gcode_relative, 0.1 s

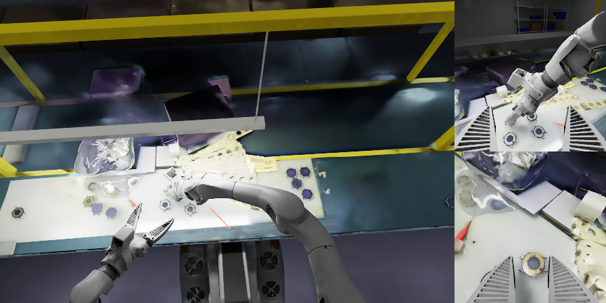R 585 247 51, 41 40 -82, 69 -72 -1, 59. L 392 262 270, 80 -43 -41, -48 -88 0, 119. Camera 36 36 1301, 49 -3 -87, -7 -100 0

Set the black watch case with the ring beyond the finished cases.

T1 G91 G1 X-5.0 Y-5.8 Z7.8 A-0.1 B0.1 C0.1 S59.9
T2 G91 G1 X0.0 Y0.0 Z0.0 A0.0 B0.0 C0.0 S119.8
